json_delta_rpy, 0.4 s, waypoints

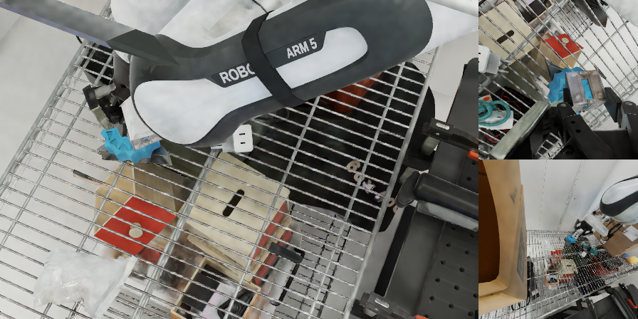R 711 78 137, 14 19 -97, 60 76 24, 44. Camera 446 332 845, 17 -34 -92, -90 -44 0

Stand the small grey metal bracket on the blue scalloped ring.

{"arm": {"position": {"x": 27.6, "y": -11.0, "z": -12.0}, "rotation": {"roll": -0.9, "pitch": 0.0, "yaw": 0.0}, "grip": 0.05}}
